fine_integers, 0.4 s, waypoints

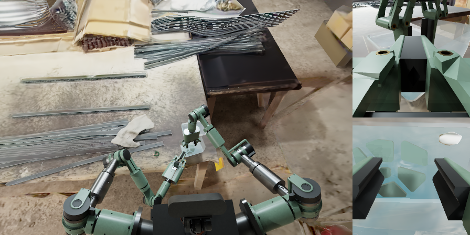R 491 -59 43, -1 -1 -100, 24 -97 0, 45. L 414 -3 79, 85 -51 -12, -52 -86 1, 0. Camera -117 48 1321, 55 -1 -84, -6 -100 -2
49123,-5885,4256,31119,3841,-172,4520,41421,-290,7904,20436,-5608,18013,0

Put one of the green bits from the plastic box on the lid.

50039,-6224,4153,31119,3841,-172,16,41422,-291,7902,20429,-5612,18017,0
